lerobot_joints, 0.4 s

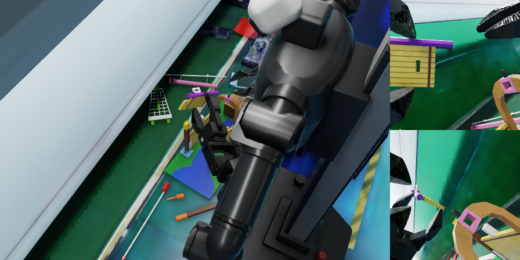R joints 40 -77 33 -133 -159 20 39, 206 -76 282, 65 76 3, -62 54 -57, 31. L joints 0 68 -75 -135 -98 41 7, 278 30 284, 69 -73 1, 34 32 -88, 72. Camera -68 731 1265, 26 -50 -83, -89 -46 0
{"right_j1.pos": 39.9, "right_j2.pos": -76.7, "right_j3.pos": 32.5, "right_j4.pos": -133.0, "right_j5.pos": -159.2, "right_j6.pos": 20.4, "right_j7.pos": 39.1, "right_grip.pos": 34, "left_j1.pos": 0.0, "left_j2.pos": 67.5, "left_j3.pos": -74.7, "left_j4.pos": -135.0, "left_j5.pos": -97.9, "left_j6.pos": 40.5, "left_j7.pos": 6.7, "left_grip.pos": 78}

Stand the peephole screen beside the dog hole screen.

{"right_j1.pos": 43.3, "right_j2.pos": -73.7, "right_j3.pos": 31.6, "right_j4.pos": -135.7, "right_j5.pos": -163.0, "right_j6.pos": 18.7, "right_j7.pos": 37.0, "right_grip.pos": 34, "left_j1.pos": 0.0, "left_j2.pos": 67.5, "left_j3.pos": -74.7, "left_j4.pos": -135.0, "left_j5.pos": -97.9, "left_j6.pos": 40.5, "left_j7.pos": 6.7, "left_grip.pos": 66}
